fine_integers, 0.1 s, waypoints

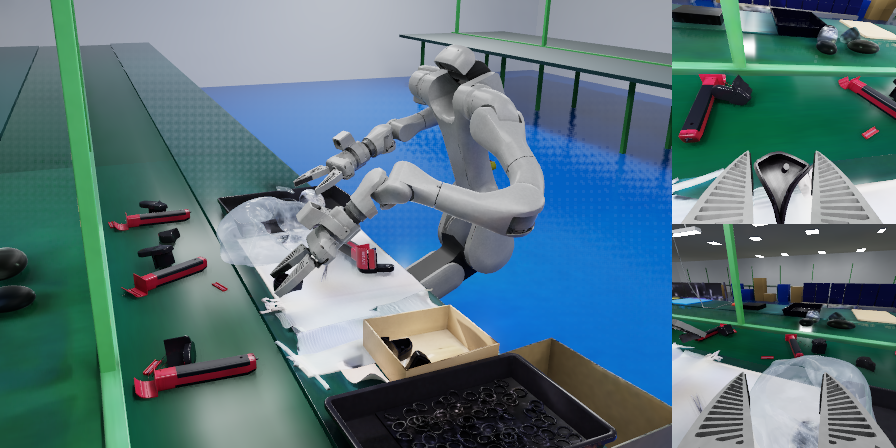R 355 -246 187, 90 31 -31, 33 -94 0, 96. L 584 219 103, 71 -18 -68, -15 -98 9, 78. Camera 982 1678 803, -33 -88 -34, -94 35 0
35511,-24605,18719,-23609,-3999,-17107,9575,58417,21915,10304,27494,-1563,11737,7767

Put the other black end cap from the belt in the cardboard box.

35565,-24591,18750,-23561,-4102,-17100,9804,54827,25942,10225,27638,-1052,11795,4490
